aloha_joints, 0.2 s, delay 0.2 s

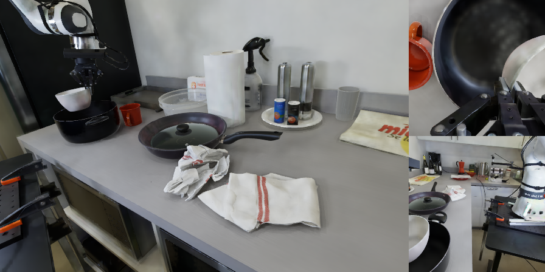R joints 22 28 20 -110 -5 131 -29, 440 411 171, -15 3 -99, -95 29 15, 6. Camera 265 -664 398, 50 75 -44, 80 -59 -9
[0.376, 0.493, 0.355, -1.917, -0.081, 2.284, -0.515, 0.07]

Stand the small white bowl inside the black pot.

[0.345, 0.564, 0.331, -1.978, -0.045, 2.454, -0.537, 0.00]
